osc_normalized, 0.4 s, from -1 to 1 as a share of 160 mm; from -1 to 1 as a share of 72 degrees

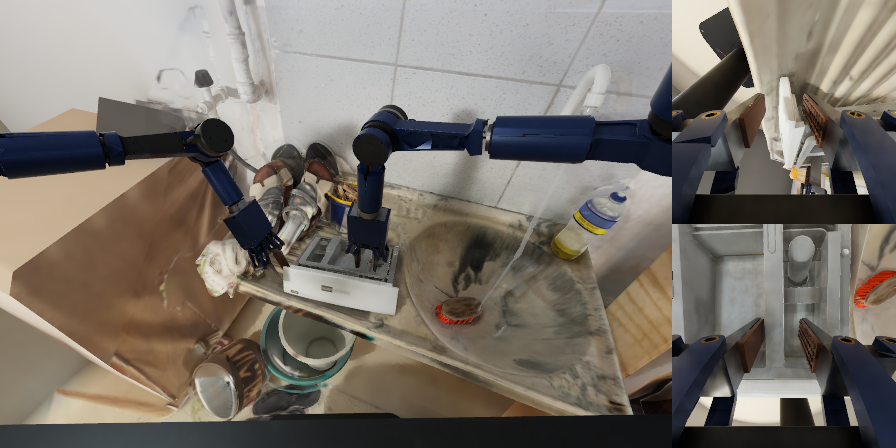R 455 -82 48, 5 -5 -100, -31 -95 3, 35. L 440 127 38, -35 -43 -83, 93 -29 -24, 39. Base. Camera 21 -2 619, 71 -1 -71, -1 -100 0

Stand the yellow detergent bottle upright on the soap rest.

[-0.022, -0.027, 0.215, -0.015, -0.006, 0.000, 0.05, 0.036, 0.074, 0.136, 0.004, 0.008, 0.001, -0.06, 0.000, 0.000, 0.000]
